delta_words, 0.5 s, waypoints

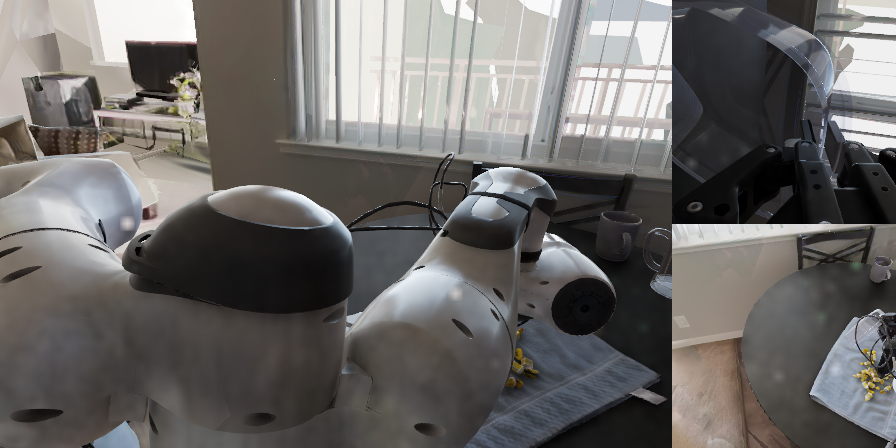R 339 342 732, 19 21 96, 1 -98 21, 15. Camera 531, 1 41 91, 100 -2 0

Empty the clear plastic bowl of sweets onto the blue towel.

R right 14 down 9 away 2 tipaway 1 tipright 1 close 15
